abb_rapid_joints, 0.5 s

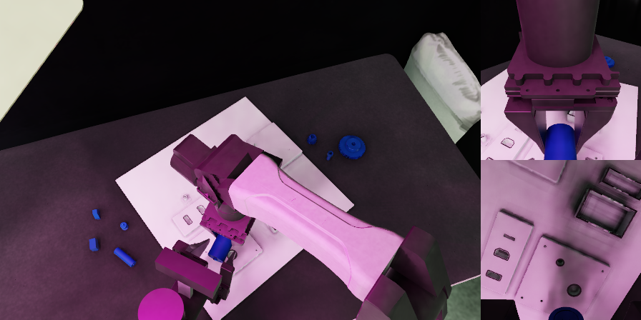R joints 31 120 108 -76 6 76, 330 -25 98, 8 -8 -99, -71 -71 0, 29. L joints -36 85 27 43 7 2, 310 -7 95, 69 -68 -25, -70 -72 0, 50. Camera 144 8 757, 45 -15 -88, -31 -95 0
T_ROB_R: MoveAbsJ [30.8,119.6,107.7,-76.5,6.2,75.8], vmax, fine, tool0;
T_ROB_R: g_MoveTo 29.2;
T_ROB_L: MoveAbsJ [-36.5,84.5,27.4,42.6,7.4,1.9], vmax, fine, tool0;
T_ROB_L: g_MoveTo 50.3;

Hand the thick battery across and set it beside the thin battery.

T_ROB_R: MoveAbsJ [30.8,119.6,107.7,-76.5,6.3,75.5], vmax, fine, tool0;
T_ROB_R: g_MoveTo 0.0;
T_ROB_L: MoveAbsJ [-36.5,84.7,27.4,42.8,7.3,1.7], vmax, fine, tool0;
T_ROB_L: g_MoveTo 0.0;
